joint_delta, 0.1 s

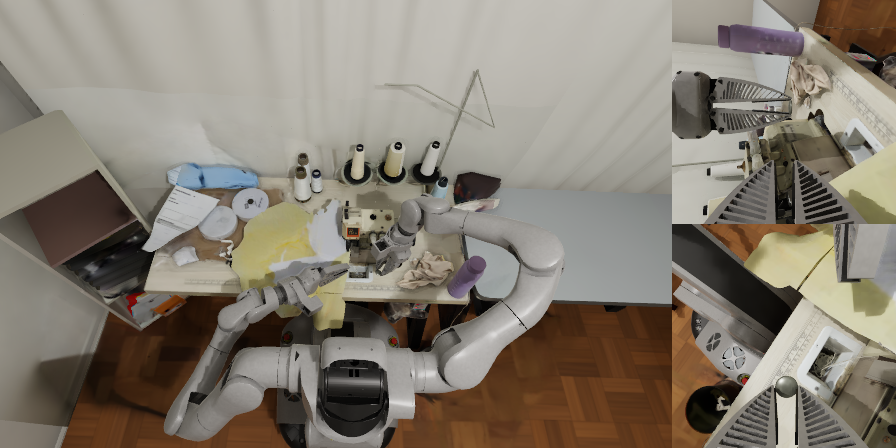R joints 62 -48 -139 -120 40 -15 59, 392 -122 133, -11 19 -98, 84 54 1, 18. L joints 104 37 -12 -142 41 -33 -34, 375 7 166, 53 -80 -30, -17 25 -95, 15. Camera -161 46 1324, 52 0 -85, 3 -100 2

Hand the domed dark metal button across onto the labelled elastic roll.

R507494505497529479500498 L492499537498523484518501
